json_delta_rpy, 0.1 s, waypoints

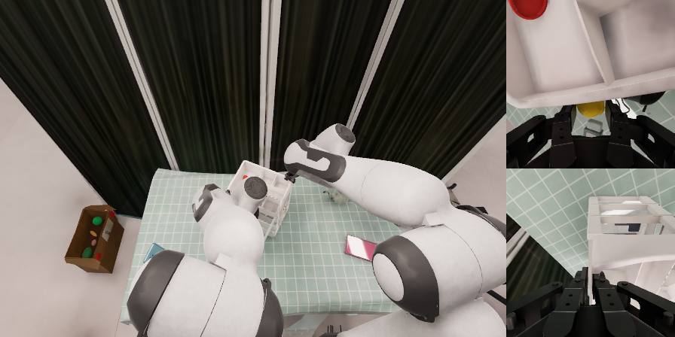R 561 -81 248, 22 37 -90, -88 48 -1, 5. L 471 132 161, 32 25 -92, -65 -65 -40, 36. Camera -45 71 1073, 62 -2 -79, -3 -100 0

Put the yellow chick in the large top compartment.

{"right": {"position": {"x": -2.4, "y": -1.7, "z": -3.0}, "rotation": {"roll": -0.5, "pitch": 0.8, "yaw": -0.8}, "grip": 0.00}, "left": {"position": {"x": 2.7, "y": -3.4, "z": 1.4}, "rotation": {"roll": -1.2, "pitch": 0.3, "yaw": -0.2}, "grip": 0.00}}
